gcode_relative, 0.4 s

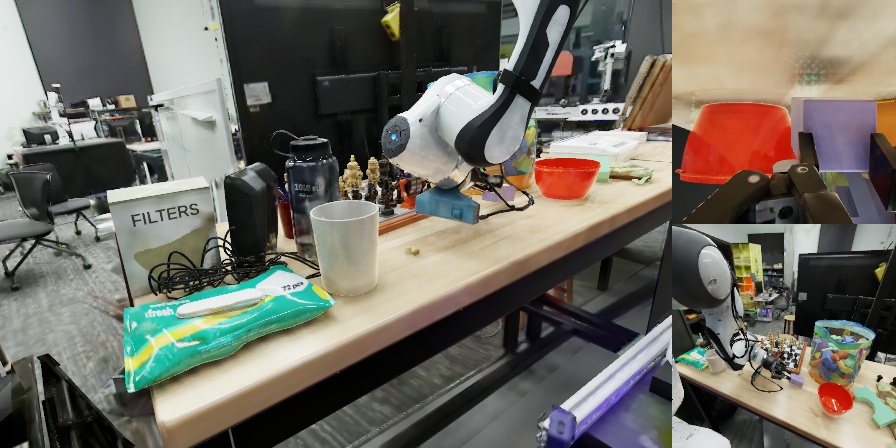R 439 -105 54, 8 -89 -45, 99 10 -1, 32. Camera -64 609 271, 81 -49 -32, -54 -84 -8

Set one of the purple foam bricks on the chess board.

G91 G1 X-0.3 Y-0.5 Z-4.3 A0.1 B-0.1 C-0.1 S0.2
